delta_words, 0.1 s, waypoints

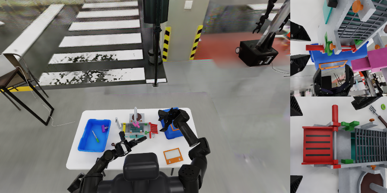R 103 1179 608, -53 85 -6, -4 5 100, 103. L -28 1167 491, 74 42 53, 49 -87 0, 27. Camera 1304, -2 77 64, 100 2 0

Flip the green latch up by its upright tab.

R left 1 near 1 tipaway 0 close 1 L right 0 tipleft 1 open 1
